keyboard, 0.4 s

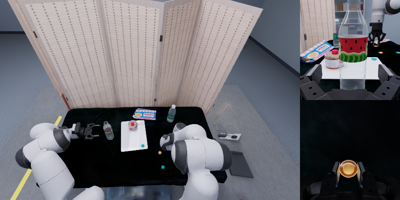R 233 1117 523, -1 100 0, 10 0 -99, 26. L -382 1034 624, 99 3 15, 15 0 -99, 85. Camera 1156, 3 72 69, 100 -4 0

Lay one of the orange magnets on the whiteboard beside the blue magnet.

R> a57 r1 w5 x14
